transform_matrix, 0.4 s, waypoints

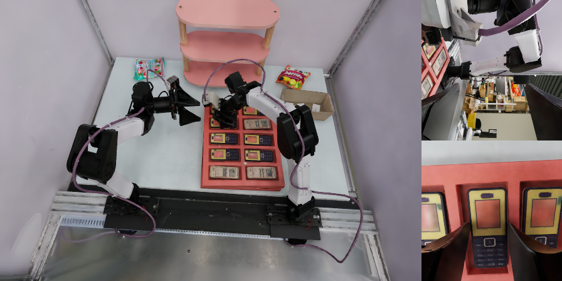R 371 -18 70, 2 57 -82, 100 0 2, 49. L 292 78 250, 18 -98 -1, 3 0 100, 85. Camera -199 10 946, 47 1 -88, 6 -100 2
right matrix: -0.014 1.000 0.020 0.371 0.825 0.001 0.566 -0.018 0.565 0.024 -0.824 0.070; gripper: 0.049
left matrix: 0.983 0.029 0.179 0.292 0.179 -0.001 -0.984 0.078 -0.029 1.000 -0.006 0.250; gripper: 0.085

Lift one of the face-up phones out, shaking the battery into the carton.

right matrix: 0.005 1.000 -0.009 0.371 0.854 0.001 0.520 -0.020 0.520 -0.010 -0.854 0.101; gripper: 0.005
left matrix: 0.983 0.028 0.179 0.292 0.179 0.000 -0.984 0.078 -0.027 1.000 -0.005 0.250; gripper: 0.086
